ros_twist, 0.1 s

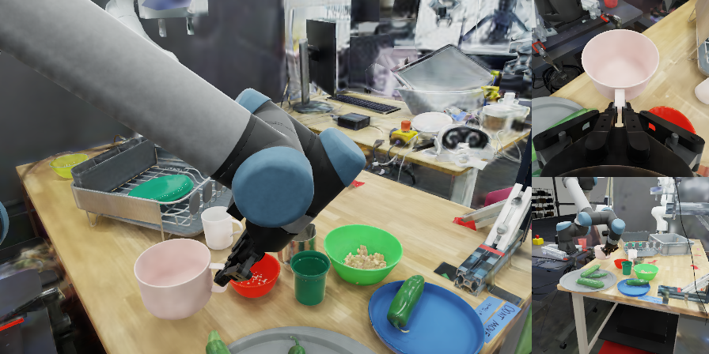R 418 -113 115, -45 46 -76, 71 71 1, 6. Camera 180 -547 521, 55 72 -42, 77 -63 -5

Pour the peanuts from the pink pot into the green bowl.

twist: {linear: {x: 0.000, y: -0.001, z: -0.057}, angular: {x: 0.00, y: 0.00, z: 0.00}}
gripper: {position: 0.000}
